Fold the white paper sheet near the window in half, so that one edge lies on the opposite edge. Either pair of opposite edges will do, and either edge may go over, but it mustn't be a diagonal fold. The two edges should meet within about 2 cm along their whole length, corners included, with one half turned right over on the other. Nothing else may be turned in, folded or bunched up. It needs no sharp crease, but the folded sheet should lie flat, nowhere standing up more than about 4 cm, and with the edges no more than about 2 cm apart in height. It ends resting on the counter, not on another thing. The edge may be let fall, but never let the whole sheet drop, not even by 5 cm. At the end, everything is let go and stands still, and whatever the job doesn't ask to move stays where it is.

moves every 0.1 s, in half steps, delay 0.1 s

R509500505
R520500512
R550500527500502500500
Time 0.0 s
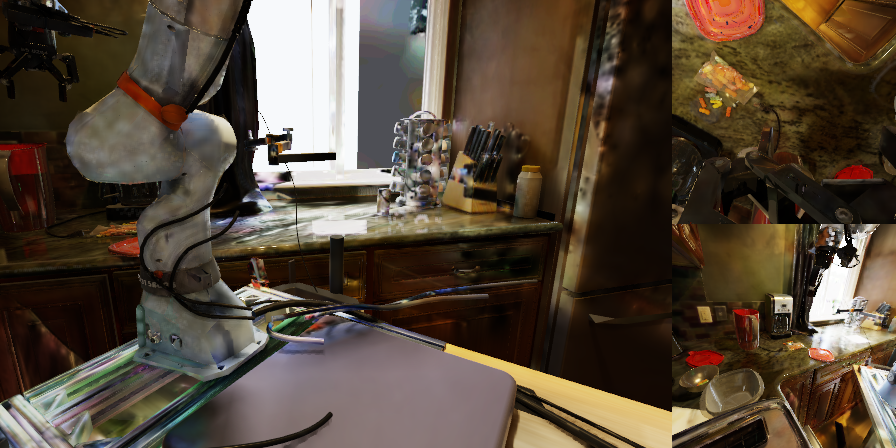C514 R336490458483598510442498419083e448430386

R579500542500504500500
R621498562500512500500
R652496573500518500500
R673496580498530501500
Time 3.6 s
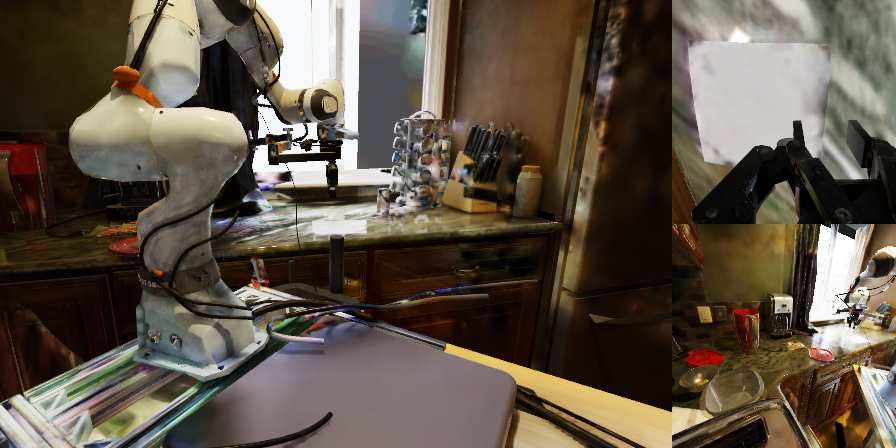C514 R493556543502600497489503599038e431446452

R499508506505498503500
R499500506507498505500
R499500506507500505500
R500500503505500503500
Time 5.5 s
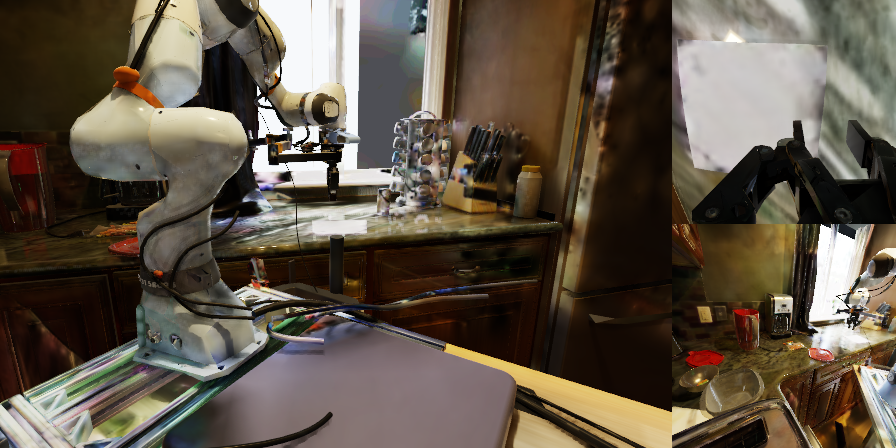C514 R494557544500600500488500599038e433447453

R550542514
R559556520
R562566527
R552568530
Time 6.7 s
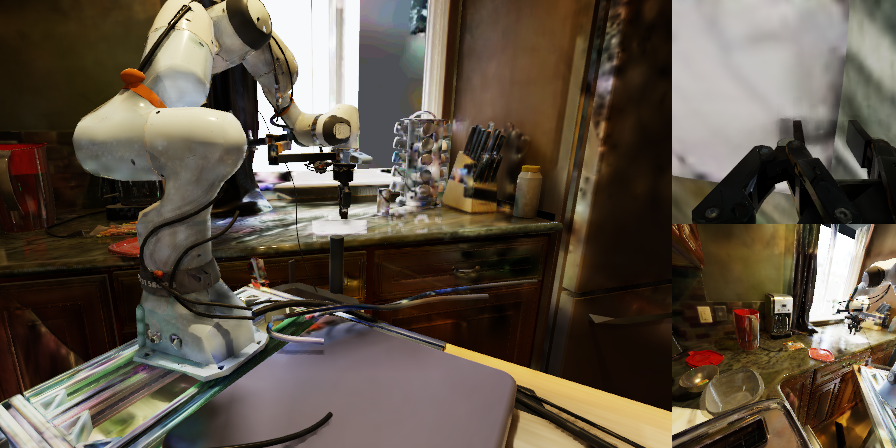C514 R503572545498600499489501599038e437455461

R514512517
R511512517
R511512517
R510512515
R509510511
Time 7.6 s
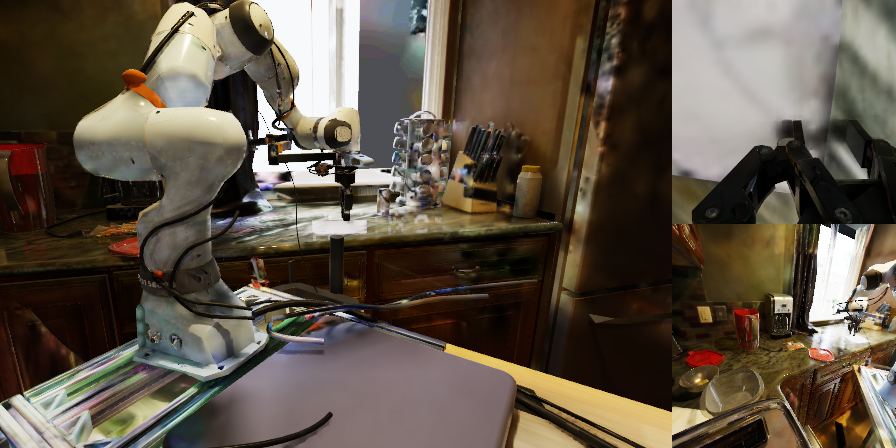C514 R504574547500600499488501599038e438458463

R498496497
R498496497
R496498495
R496498495
R496498495
R496498495
R496498495
R496498495500498500462
R496498495500498500462
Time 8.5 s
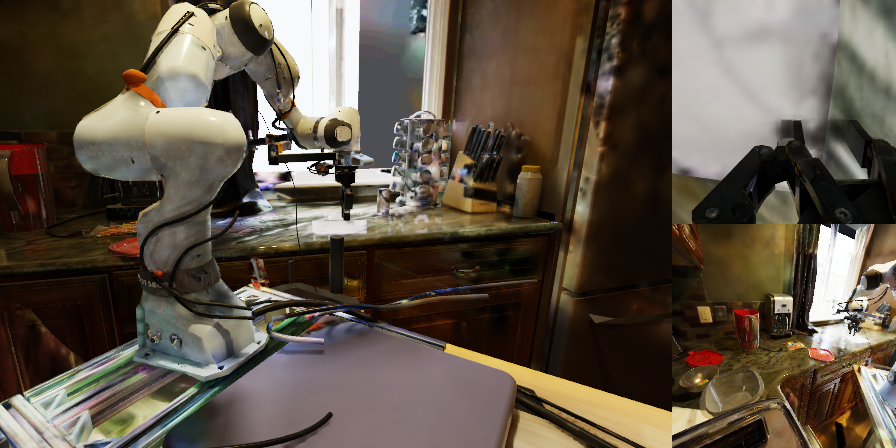C514 R505574547500600500488500599036e438458463

R496498495500500500464
R496498495500500500474
R498498497500500500483
R498498497500500500491
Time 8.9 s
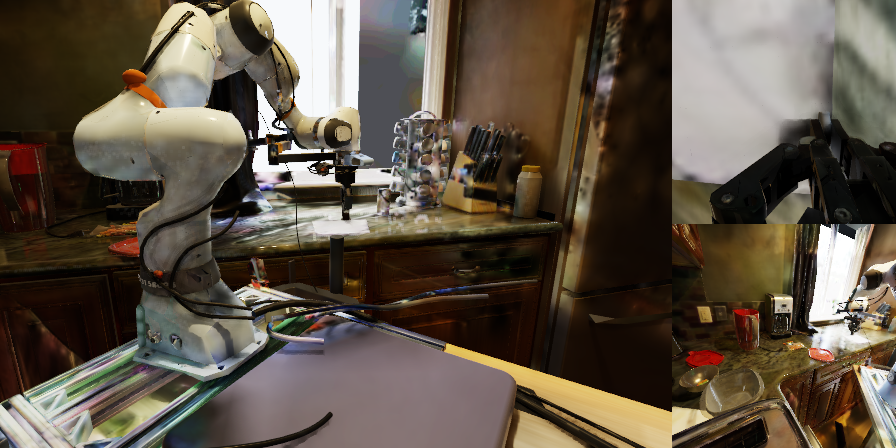C514 R504574547500600499488500599009e438458463

R499498498500500500491
R497498500500500500491
hold
hold
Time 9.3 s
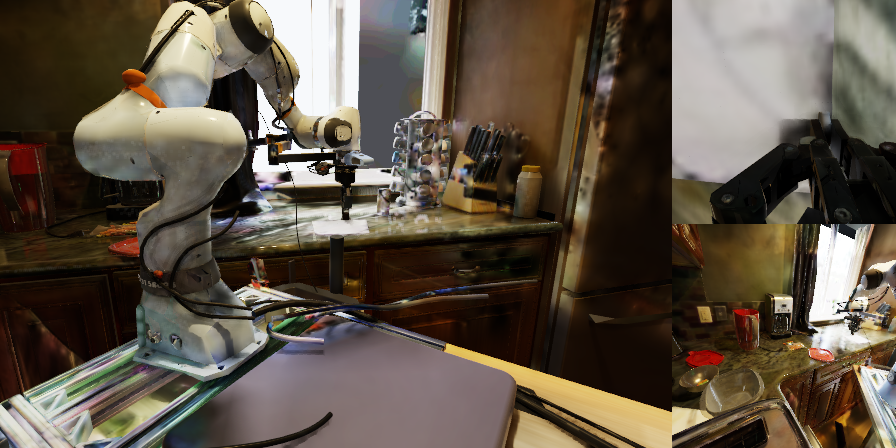C514 R504574547500600500488500599009e438457462

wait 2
R502494499
R502484499
R502462493
R503442488
R505420465
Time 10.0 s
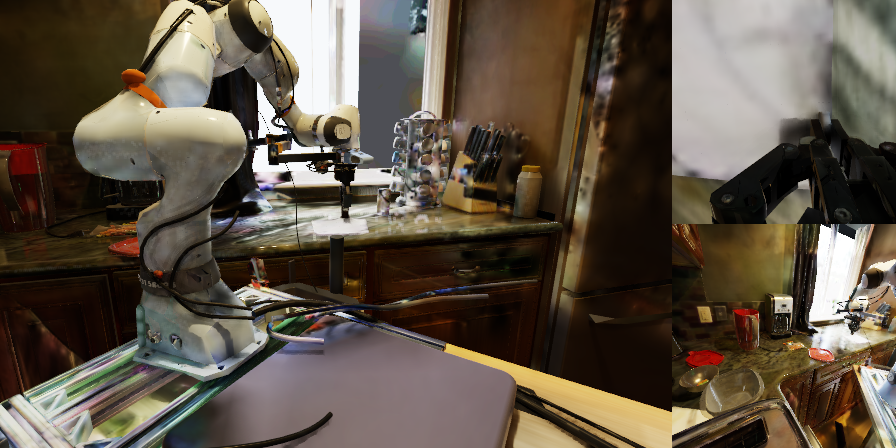C514 R504571548500600501488499599009e437455460

R508404445
R509408419
R509416399
R508444381
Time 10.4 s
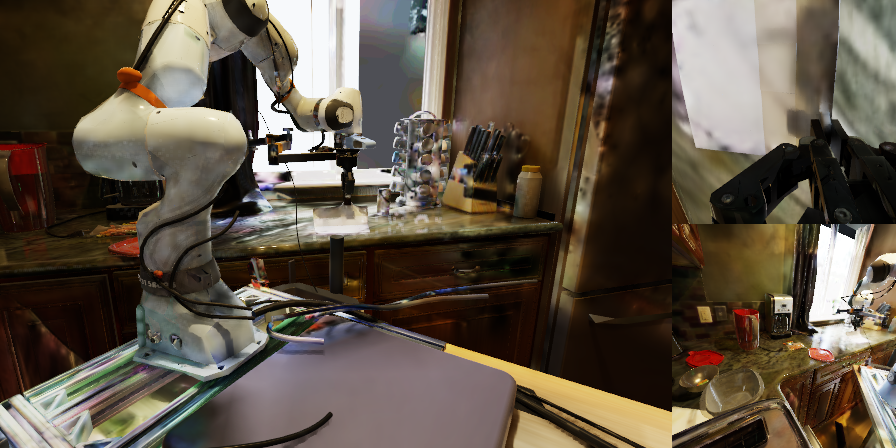C514 R506558541500600502488499599009e437448453

R506466373
R505498371
R507520377
R509544396
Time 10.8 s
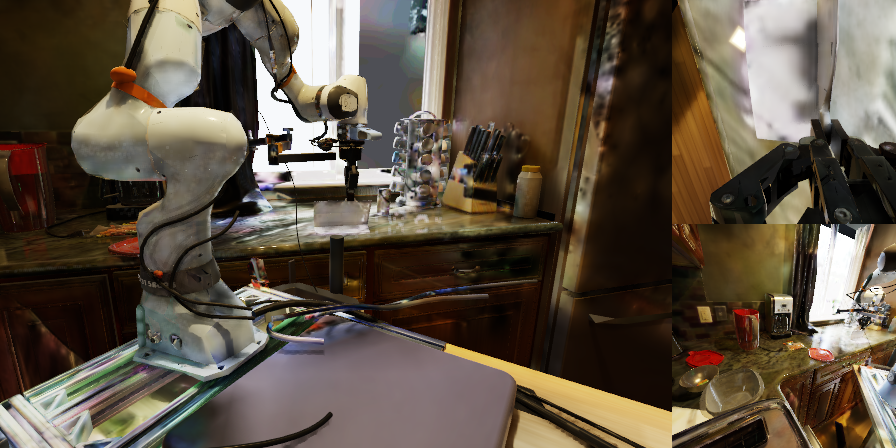C514 R507555523498600500488500599009e437440443

R509558411
R510558436
R512552457
R514536476
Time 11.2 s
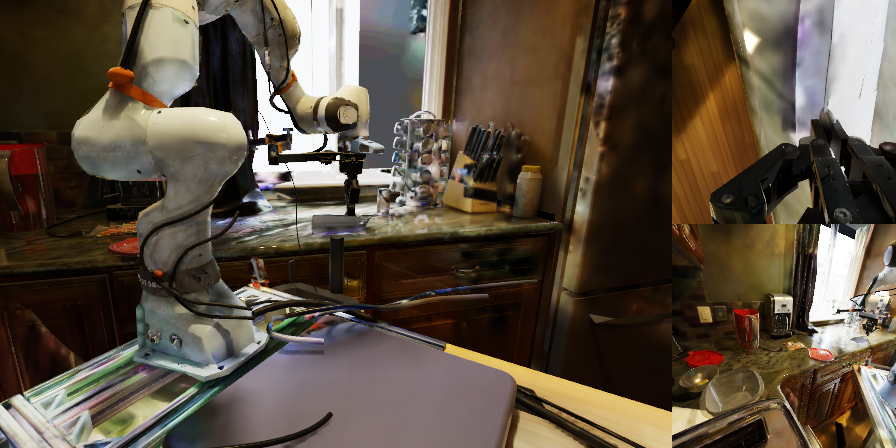C514 R507565511499600499487501599009e437437439

R517524492
R518512501
R521506507
R520502509
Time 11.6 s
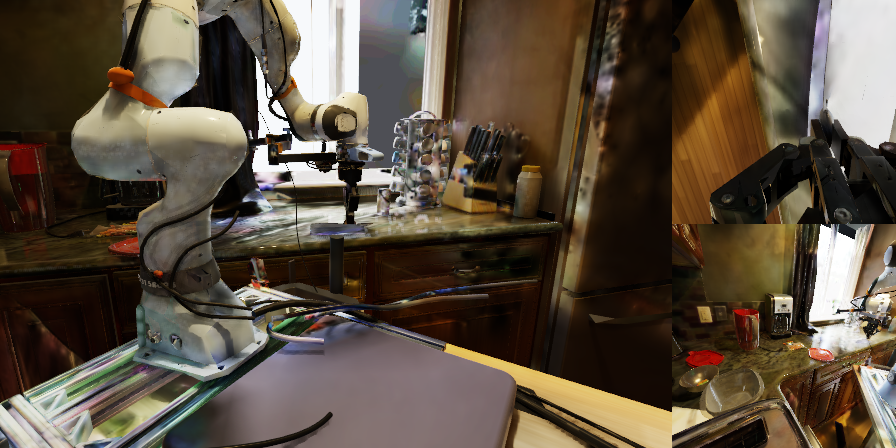C514 R506568508499600499487501599009e437437439

R520502509
R520502509
R520502509
R519502508
R517502505
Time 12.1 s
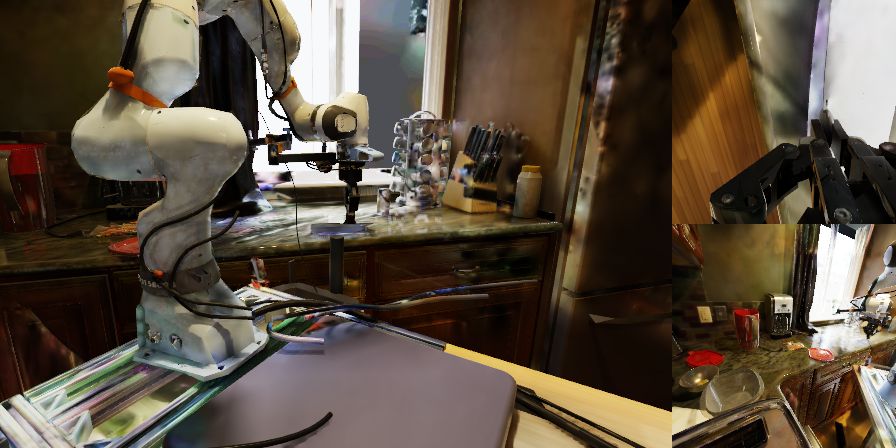C514 R507568509499600500488500599009e437438439

R514502504
R509500505
R504500505
hold
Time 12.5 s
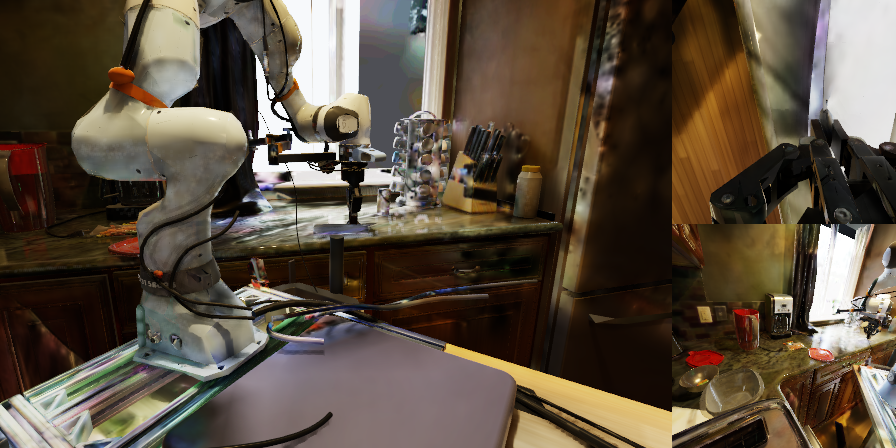C514 R509568510500600500488500599009e437438440

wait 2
R496498498
R496498498
R496498498
R496498498
R496498498
R496498498
R496498498500500500529
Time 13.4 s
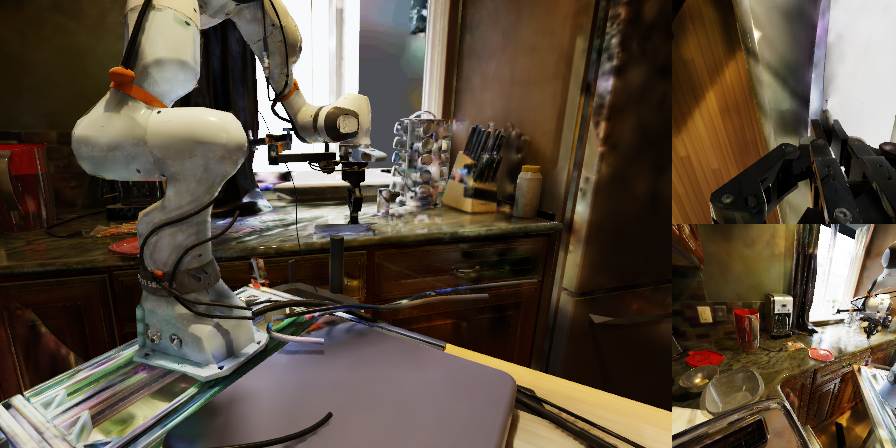C514 R509568510500600500488500599009e437439441

R496498498500500500529
R496498498500500500528
R496498498500500500519
R496498498500500500511
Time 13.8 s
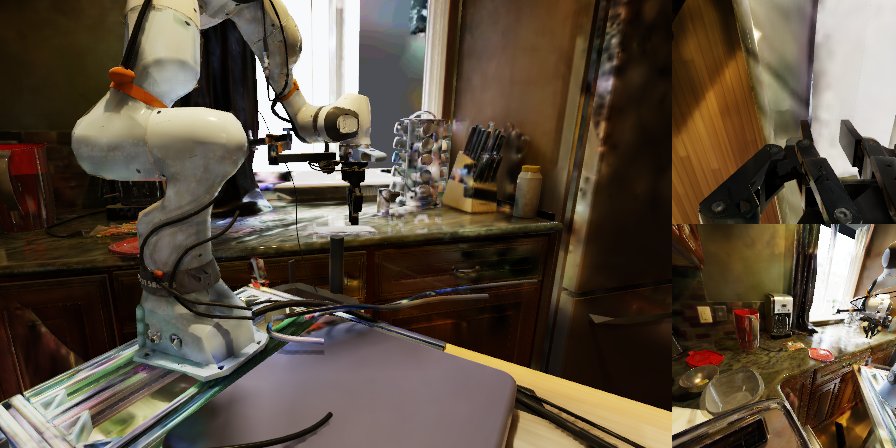C514 R509568510500600500488500599035e437439441

R496498498
hold
hold
hold
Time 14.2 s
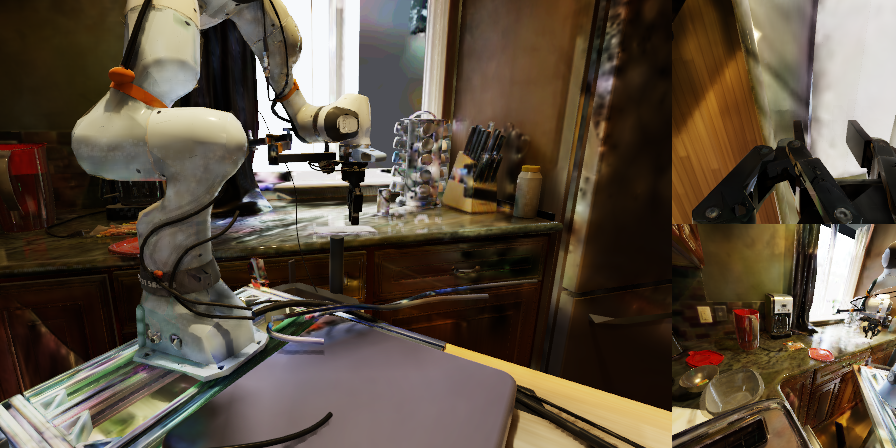C514 R509568510500600500488500599037e437439441

hold
hold
hold
hold
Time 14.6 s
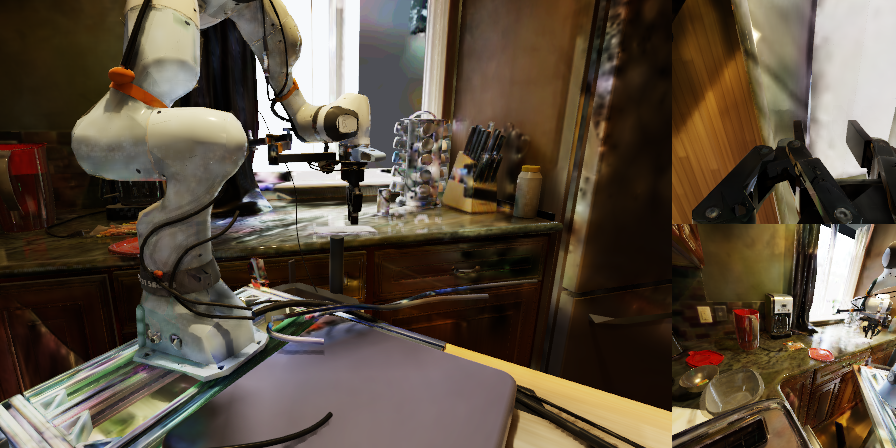C514 R509568510500600500488500599037e437438440

R500488500
R501476502
R491446515500500500526
R483420526500500500526
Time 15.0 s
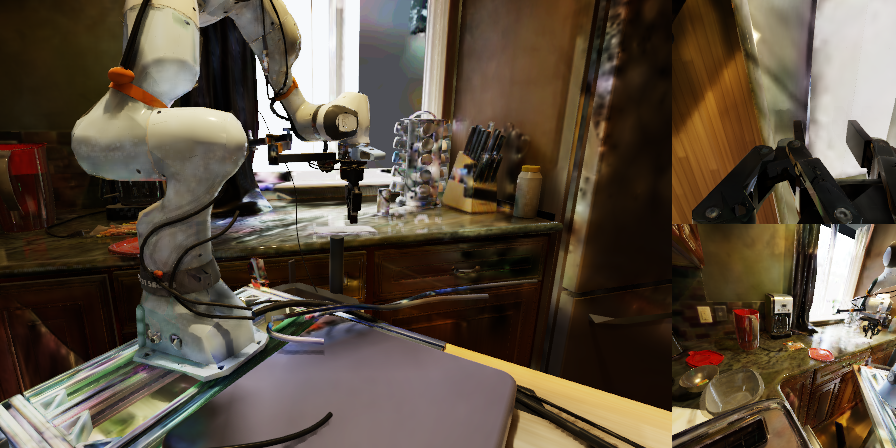C514 R508566510500600500487500599039e437437438

R480406539500502500540
R479404545500502500532
R487426536499502498526
R499448524498502497517
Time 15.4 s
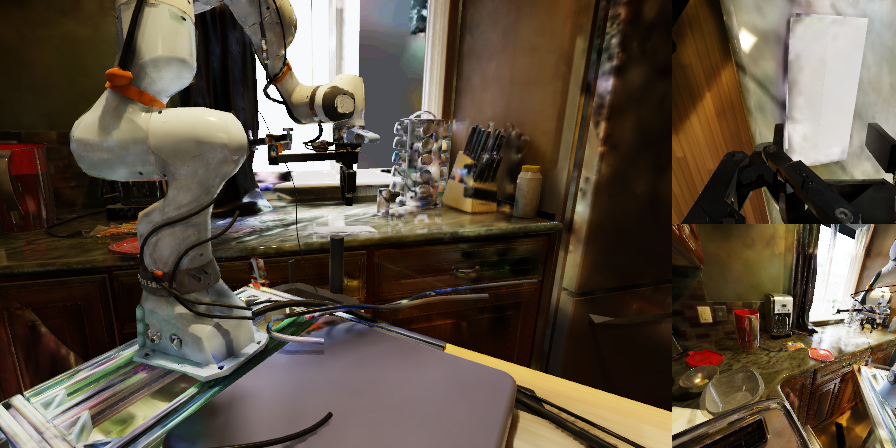C514 R503552516498600501487499599074e436434433

R507474512498502497509
R511488507
R512496503
R512498503
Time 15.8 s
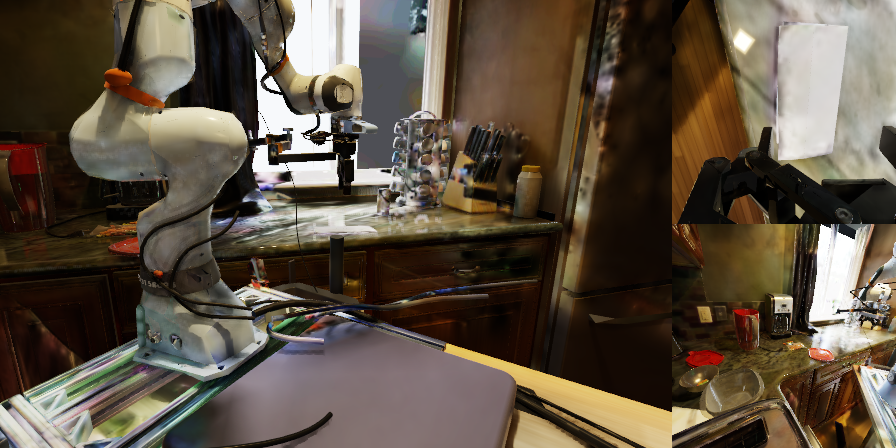C514 R503549517499600501487498599083e436433431

R511498504
R512498506
R511498504
R509500505
R508504504
R505506503
